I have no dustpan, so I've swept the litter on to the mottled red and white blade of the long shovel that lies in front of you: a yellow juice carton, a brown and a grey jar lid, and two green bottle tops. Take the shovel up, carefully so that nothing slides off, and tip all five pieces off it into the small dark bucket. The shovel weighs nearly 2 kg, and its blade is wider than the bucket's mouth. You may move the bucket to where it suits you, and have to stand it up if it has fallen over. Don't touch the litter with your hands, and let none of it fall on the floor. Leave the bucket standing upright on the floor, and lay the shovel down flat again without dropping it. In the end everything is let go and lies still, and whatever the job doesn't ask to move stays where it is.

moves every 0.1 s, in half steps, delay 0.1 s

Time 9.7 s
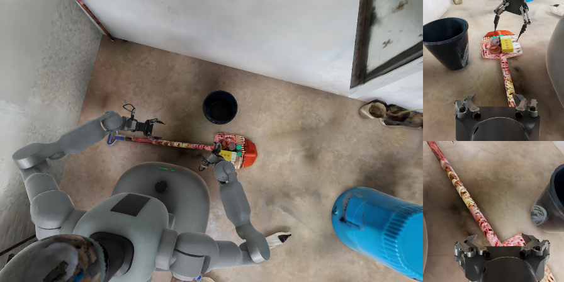C586 R494840258474589537559484580097e542745149 L428834281571570492483507402078e318733237

R488542501481462484500 L368558474495494504509
R483540505482462486500 L365562475495494504506
R482540503482462486500 L367560477495494504509
R482540503482464486500e477520581 L366560475493494506506
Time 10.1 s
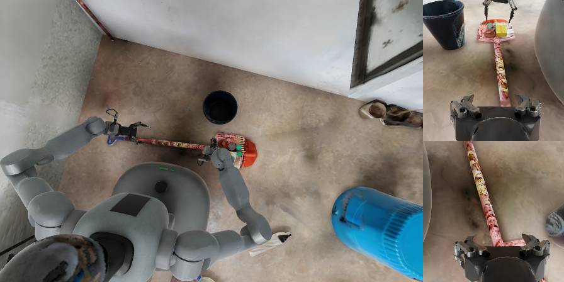C586 R492848259476596518533491594097e544747166 L404844276572569492486504401087e311728231

R485534504484470488500e474520565 L386550478493496506507
R485528504487476491500 L404542483495496504500
R491518505492482494500 L437530488
R494512502495490497500 L456524489
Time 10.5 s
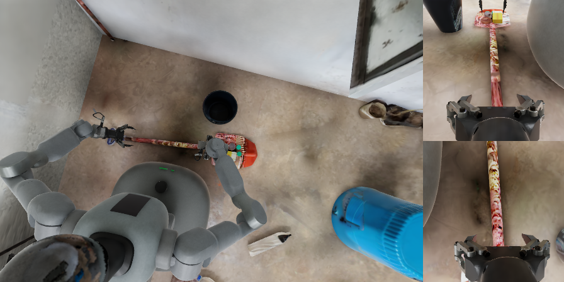C586 R490854260482598504513498599097e540749179 L383852273571570492488501401094e309727228

R498508501 L484512494
R500504500 L493506496
L498504494
L498504494
